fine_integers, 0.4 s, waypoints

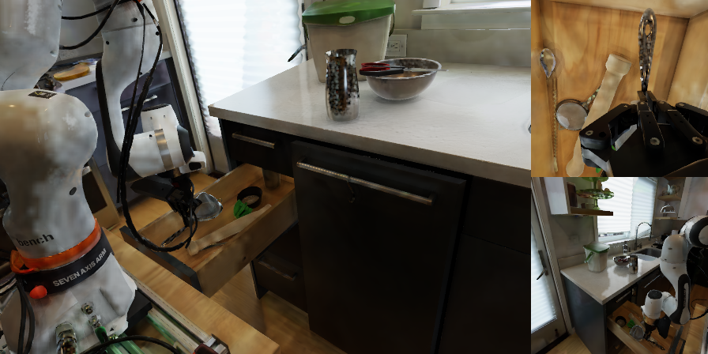R 328 193 -237, -1 0 -100, -13 99 1, 8. Camera -87 -564 360, 61 61 -51, 65 -75 -13
32777,19319,-23691,1991,-31230,-77,826

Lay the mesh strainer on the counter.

35812,18204,-4690,2295,-31303,20,0
